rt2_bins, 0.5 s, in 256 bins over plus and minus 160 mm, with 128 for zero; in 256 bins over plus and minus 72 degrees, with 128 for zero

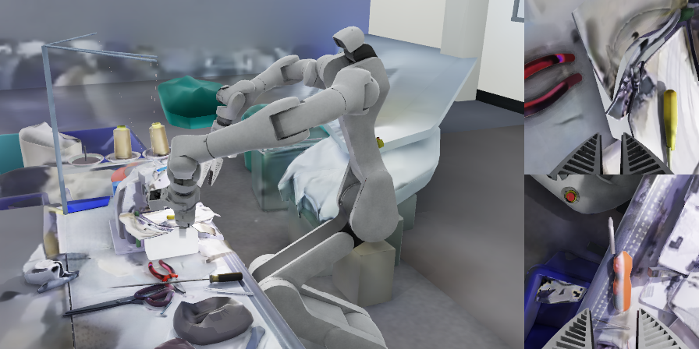R 281 -313 119, 30 -8 -95, 75 64 18, 46. L 366 96 115, 3 -57 -82, -8 -82 57, 20. Base. Camera 340 1676 871, -13 -93 -34, -99 14 0

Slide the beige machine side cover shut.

0 128 128 128 128 128 128 157 106 89 129 128 128 128 213 128 128 128
